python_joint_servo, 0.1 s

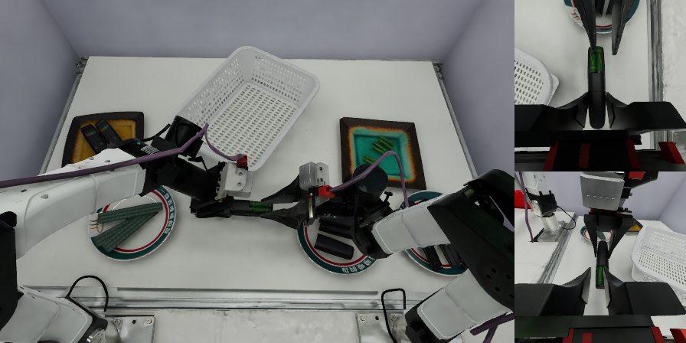R joints 27 100 22 75 -60 -7, 229 -23 122, 4 100 -3, 100 -4 5, 24. L joints -29 94 56 -29 41 57, 251 57 85, -7 -72 -69, -100 9 0, 35. Camera 1 5 707, 47 -1 -88, -2 -100 1
right.servo_j([0.475, 1.747, 0.378, 1.309, -1.051, -0.115])
right.gripper.move(0.024)
left.servo_j([-0.512, 1.646, 0.980, -0.498, 0.716, 0.992])
left.gripper.move(0.035)

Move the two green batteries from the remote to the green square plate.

right.servo_j([0.493, 1.808, 0.416, 1.380, -0.981, -0.085])
right.gripper.move(0.023)
left.gripper.move(0.000)
